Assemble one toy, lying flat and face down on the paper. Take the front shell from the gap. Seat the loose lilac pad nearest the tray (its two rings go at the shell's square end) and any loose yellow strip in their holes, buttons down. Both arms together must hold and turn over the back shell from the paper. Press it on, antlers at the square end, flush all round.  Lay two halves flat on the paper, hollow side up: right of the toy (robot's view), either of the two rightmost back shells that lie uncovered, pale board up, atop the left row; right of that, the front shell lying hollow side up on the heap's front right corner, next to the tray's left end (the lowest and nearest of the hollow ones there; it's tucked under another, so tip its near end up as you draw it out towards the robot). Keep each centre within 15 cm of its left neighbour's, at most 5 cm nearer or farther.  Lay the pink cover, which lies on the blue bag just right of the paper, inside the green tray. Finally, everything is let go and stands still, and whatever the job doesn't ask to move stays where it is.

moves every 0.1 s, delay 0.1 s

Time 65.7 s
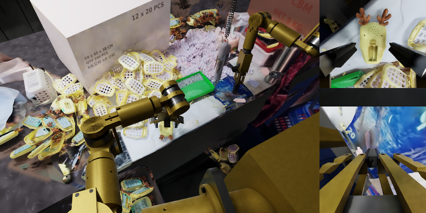C554 R606731439494594465505535594000e663645428 L508729383500598518400500500083e452639327

R500485502501500500500
R503483493508498500536
R507485483514497499536
R514491475518496497528
R514492471520495497509
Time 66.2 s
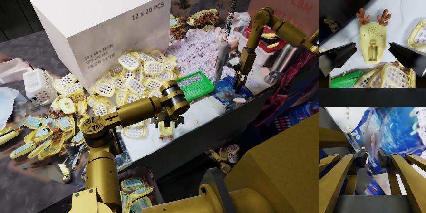C554 R605724435495598479504521598031e668646428 L508729383500598518400500500083e452639327

R511501476516495498500
R507509483511496499500
R504511491505498499500
R502511497
R501507499
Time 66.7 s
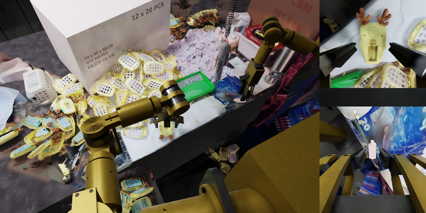C554 R610726426499600500499500600035e675649427 L508729383500598518400500500083e452639327

R501502499
hold
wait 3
R499501503497501501495
R497501505494503502495
R494501511488507502492
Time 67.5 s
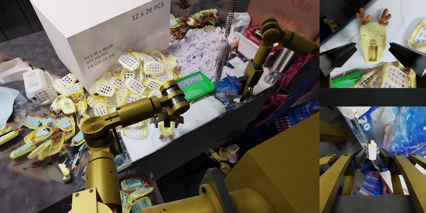C554 R609727426498600495500505600031e674649427 L508729383500598518400500500083e452639327

R491501515483509503492
R490501516482510503492
R490501516482510502492
R491501510488506501492
R492501504494503501492
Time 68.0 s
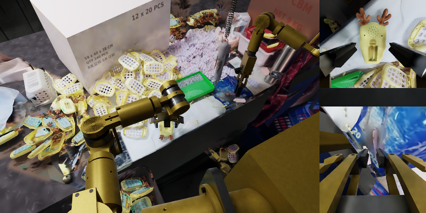C554 R606729434492594468514533593017e670648427 L508729383500598518400500500083e452639327

R497503502498501501493
R499504501500501500494
R500504500500500500495
R500504499500500500495
R500503500
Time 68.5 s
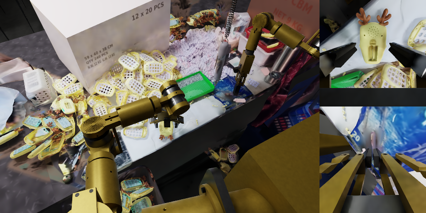C554 R605730434491594466514535593002e667647428 L508729383500598518400500500083e452639327

R500503502
R500502505
R500501506
R500500506
R500500506
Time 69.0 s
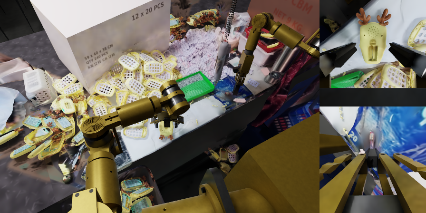C554 R605731436491594466514535593000e666647428 L508729383500598518400500500083e452639327

R500500506
R500499507
R501491504501500500500
R501484501502499500500
R504484492508496499536
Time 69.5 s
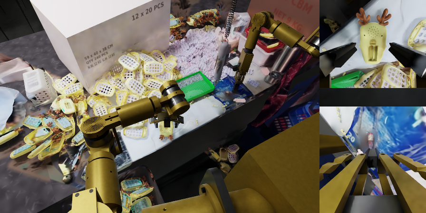C554 R605728439491594468514533593000e667646428 L508729383500598518400500500083e452639327

R507486483514493499536
R512490476518490498528
R514493473520490496508
R510501478515491497500
R505508484510493498500
